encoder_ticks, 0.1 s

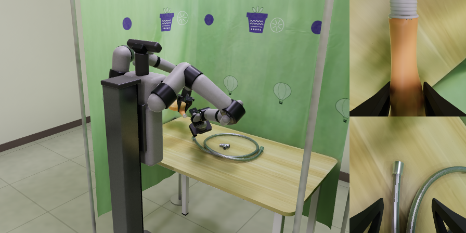R joints -32 57 -69 -128 30 32 12, 381 -30 85, 54 49 -69, 81 -52 27, 59. L joints -81 25 -90 -58 4 -18 -78, 476 169 140, -22 13 -97, -72 64 25, 38. Camera -1067 -1057 823, 72 60 -34, 64 -77 0
1679,2692,1264,593,2391,2412,2186,59,1131,2332,1023,1390,2090,1841,1166,38

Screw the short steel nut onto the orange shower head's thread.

1731,2662,1288,603,2365,2401,2207,54,1123,2339,1029,1392,2107,1855,1152,0
